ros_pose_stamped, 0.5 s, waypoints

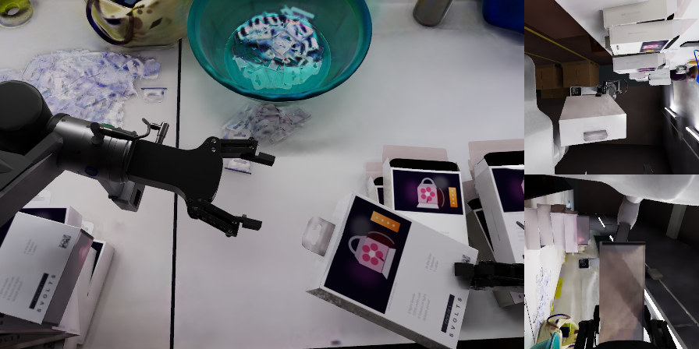R 216 -139 259, 11 97 20, -9 -19 98, 48. L 304 89 326, -24 -96 -16, 97 -24 1, 70. Camera 124 95 803, 38 -3 -92, -5 -100 1
right_pose: {position: {x: 0.2160, y: -0.1393, z: 0.2589}, orientation: {x: 0.016, y: 0.631, z: 0.772, w: 0.069}}
right_gripper: {position: 0.0480}
left_pose: {position: {x: 0.3044, y: 0.0891, z: 0.3257}, orientation: {x: 0.603, y: 0.464, z: -0.508, w: 0.403}}
left_gripper: {position: 0.0704}

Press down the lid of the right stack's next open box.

right_pose: {position: {x: 0.2264, y: -0.0078, z: 0.2748}, orientation: {x: 0.004, y: 0.648, z: 0.760, w: 0.047}}
right_gripper: {position: 0.0059}
left_pose: {position: {x: 0.4044, y: 0.1474, z: 0.4114}, orientation: {x: 0.464, y: 0.551, z: -0.438, w: 0.538}}
